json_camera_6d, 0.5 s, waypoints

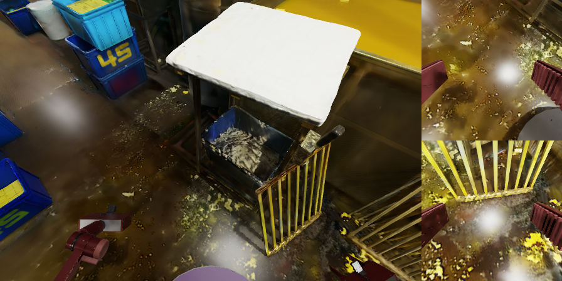R 562 527 857, -22 1 98, 92 -34 21, 92. L -402 323 889, 0 9 100, 100 1 0, 92. Base. Head 0 55. Camera 1131, 0 -57 -82
{"right": {"position": [0.562, 0.527, 0.857], "rotation": [-0.338, -0.939, -0.063, 0.916, -0.344, 0.207], "gripper": 0.092}, "left": {"position": [-0.402, 0.323, 0.889], "rotation": [0.009, -0.996, 0.087, 1.000, 0.009, -0.004], "gripper": 0.092}, "base": [0.000, 0.000, 0.000], "head": [0.000, 0.955]}

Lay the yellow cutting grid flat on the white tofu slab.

{"right": {"position": [0.562, 0.527, 0.857], "rotation": [-0.343, -0.936, -0.075, 0.916, -0.351, 0.196], "gripper": 0.092}, "left": {"position": [-0.402, 0.324, 0.889], "rotation": [0.008, -0.996, 0.087, 1.000, 0.008, -0.004], "gripper": 0.092}, "base": [0.025, -0.001, 0.047], "head": [0.000, 0.956]}
